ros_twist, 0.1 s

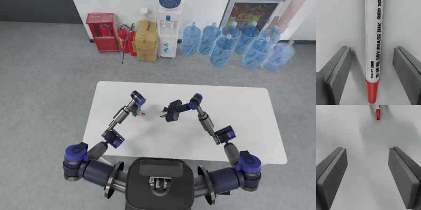R 460 0 183, 13 60 -79, 97 -23 -1, 39. L 542 213 21, 1 0 -100, 97 -26 1, 39. Camera -95 7 1405, 46 3 -89, 5 -100 0

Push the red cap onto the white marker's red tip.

right_twist: {linear: {x: 0.000, y: 0.000, z: 0.000}, angular: {x: 0.00, y: 0.00, z: 0.00}}
right_gripper: {position: 0.039}
left_twist: {linear: {x: 0.003, y: 0.013, z: 0.107}, angular: {x: 0.00, y: 0.00, z: 0.00}}
left_gripper: {position: 0.039}
